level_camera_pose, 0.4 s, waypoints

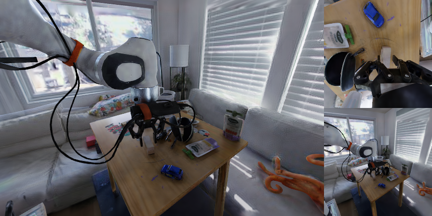R -61 313 431, 0 100 -1, -94 0 -34, 50. Camera 355, -1 38 93, 100 3 0
R485578358500600499406500466050

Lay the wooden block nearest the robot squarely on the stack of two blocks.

R484578358500600500406500466050
